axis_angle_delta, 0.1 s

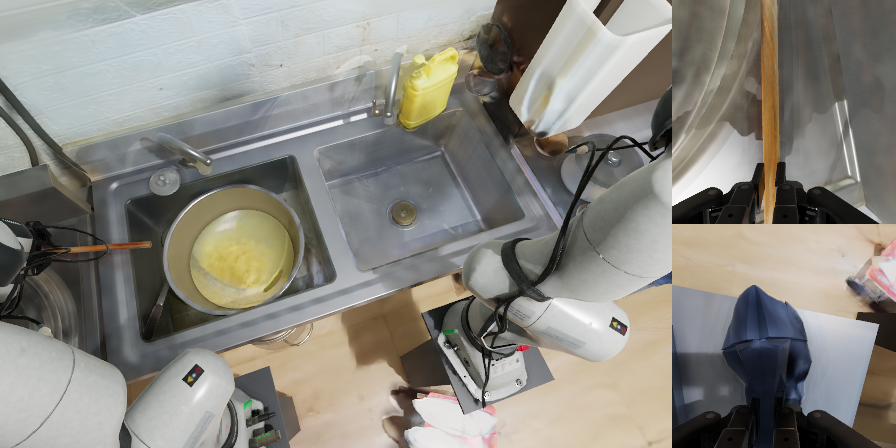R 32 -771 293, -1 -1 -100, -18 98 0, 14. L 515 625 263, 26 -6 -96, 93 -23 27, 13. Camera -31 50 1196, 38 -13 -92, -32 -95 0

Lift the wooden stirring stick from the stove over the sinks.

right position: 3.7 4.1 6.0; rotation: 0.02 -0.23 0.97 4.0; gripper: 0.0
left position: -1.9 -2.9 7.0; rotation: -0.52 0.12 -0.84 1.1; gripper: 0.0
